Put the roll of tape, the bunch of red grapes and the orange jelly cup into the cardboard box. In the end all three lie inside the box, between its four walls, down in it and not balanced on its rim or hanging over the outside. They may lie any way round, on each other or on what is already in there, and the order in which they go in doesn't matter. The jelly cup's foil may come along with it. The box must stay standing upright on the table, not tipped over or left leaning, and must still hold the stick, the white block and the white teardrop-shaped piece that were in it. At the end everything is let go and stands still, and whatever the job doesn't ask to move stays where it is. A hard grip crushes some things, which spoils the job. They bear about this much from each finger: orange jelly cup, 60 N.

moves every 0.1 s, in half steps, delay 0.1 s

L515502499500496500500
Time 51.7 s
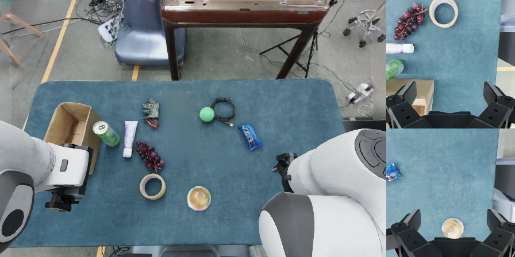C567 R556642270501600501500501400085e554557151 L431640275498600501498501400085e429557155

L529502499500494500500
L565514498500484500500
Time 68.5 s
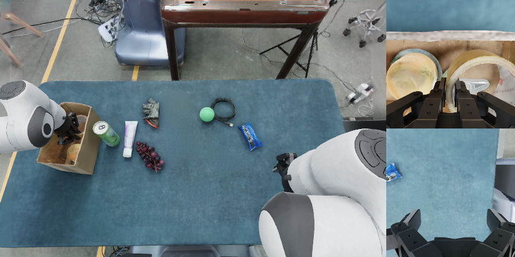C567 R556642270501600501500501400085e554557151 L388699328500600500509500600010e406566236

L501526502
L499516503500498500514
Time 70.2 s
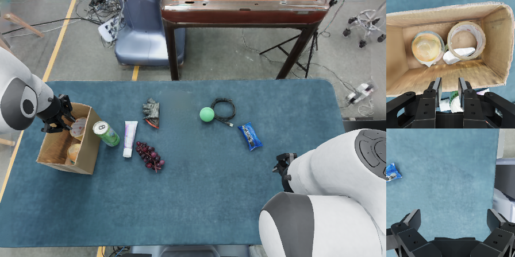C567 R556642270501600501500501400085e554557151 L403662325500600500527500596025e422553217

L623512472499540498540
L618534474499542498534
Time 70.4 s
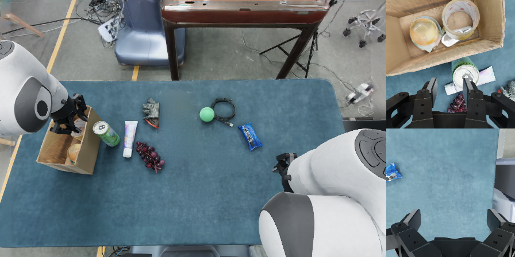C567 R556642270501600501500501400085e554557151 L417662322500600499542501591043e426552214

L608558475500542500535
L606566477502540499527
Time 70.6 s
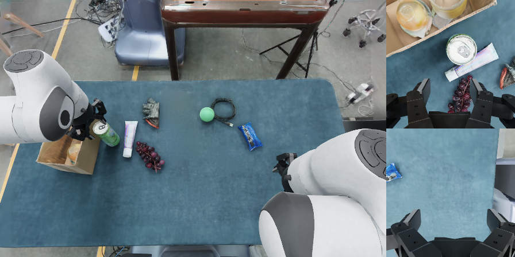C567 R556642270501600501500501400085e554557151 L426666320500600499552501585056e428552213

L599578480502536499518
L591586482502534499510
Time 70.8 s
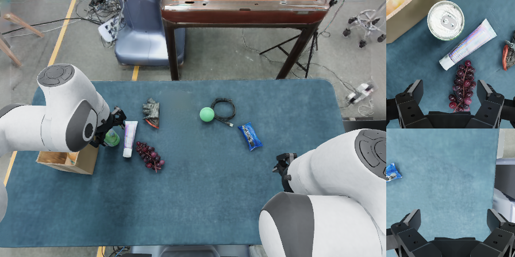C567 R556642270501600501500501400085e554557151 L440675317500600499567500574078e429552215

L578584487500522500500
L566578489500512500500
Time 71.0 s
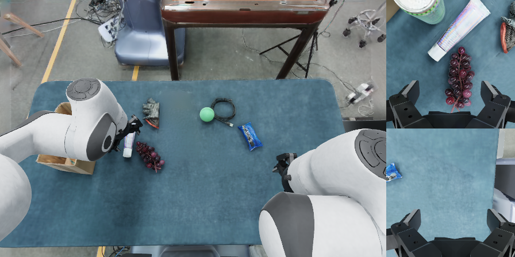C567 R556642270501600501500501400085e554557151 L447682315500600499573500569078e429554219

L540552495
L525534498
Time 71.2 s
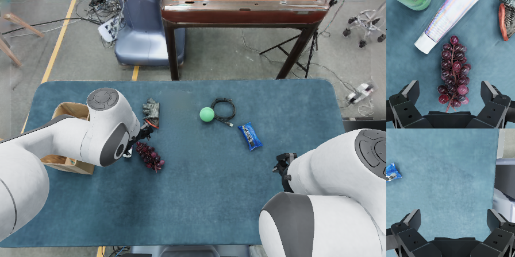C567 R556642270501600501500501400085e554557151 L454691314500600499575500566078e429556224

L504512501
L501504502
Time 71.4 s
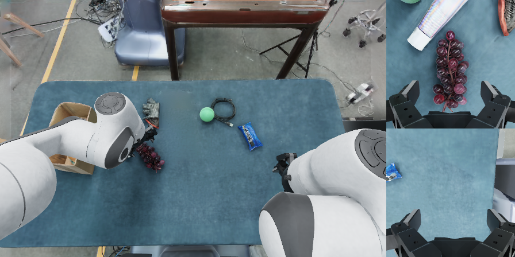C567 R556642270501600501500501400085e554557151 L455692314500600499575500566078e428557226

hold
hold
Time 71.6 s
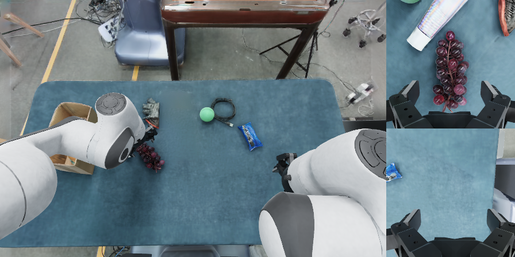C567 R556642270501600501500501400085e554557151 L455692314500600499575500566078e428557226

hold
L501514502
L501526502
L501552504
